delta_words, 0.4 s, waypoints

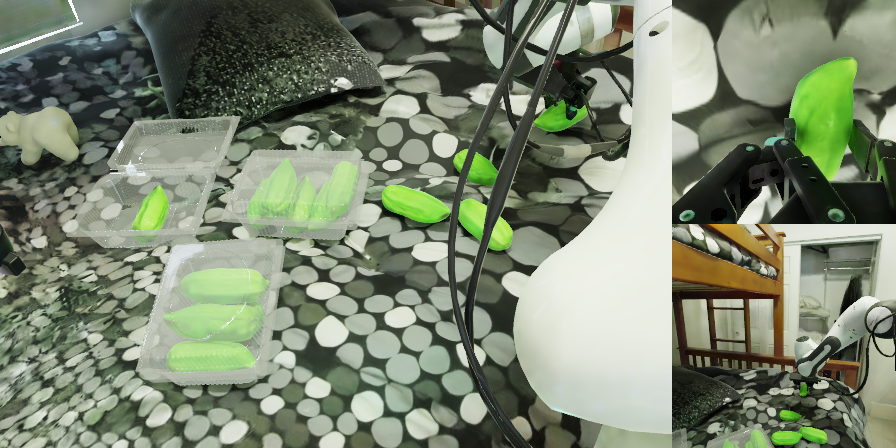R 343 649 983, 24 95 18, -61 0 80, 43. Camera 724, -7 67 74, 100 10 0

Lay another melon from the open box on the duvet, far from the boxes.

R right 3 down 5 away 4 tipright 1 open 10
